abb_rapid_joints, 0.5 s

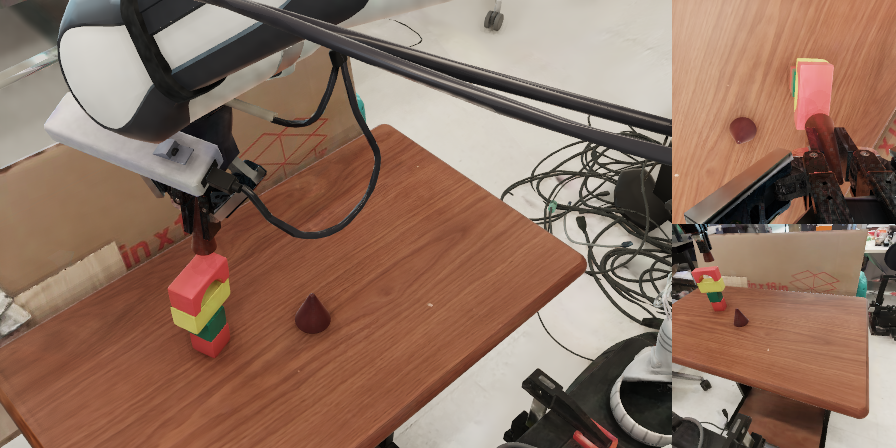R joints 17 20 -8 -109 4 130 71, 620 107 168, 1 2 -100, 90 43 2, 17. Camera 116 355 730, 54 -44 -72, -63 -77 0
MoveAbsJ [16.8,20.2,-7.8,-109.1,4.4,130.1,71.3], vmax, fine, tool0;
g_MoveTo 16.8;

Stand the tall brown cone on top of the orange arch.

MoveAbsJ [18.9,20.8,-7.9,-109.2,2.4,130.0,75.8], vmax, fine, tool0;
g_MoveTo 0.2;
